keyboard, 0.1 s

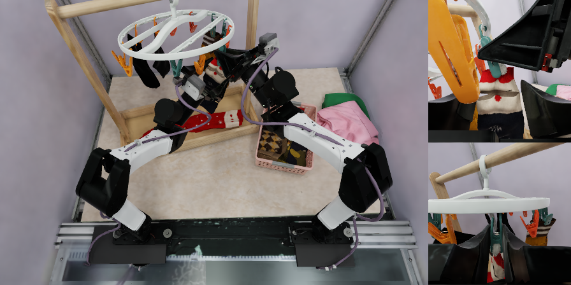R 1 507 564, -59 -43 68, 66 22 71, 18. L -8 562 553, 66 -50 57, 74 27 -62, 71. Camera 955, -4 88 48, 100 4 0

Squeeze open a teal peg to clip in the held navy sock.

R> a2 s2 z15 L> x10
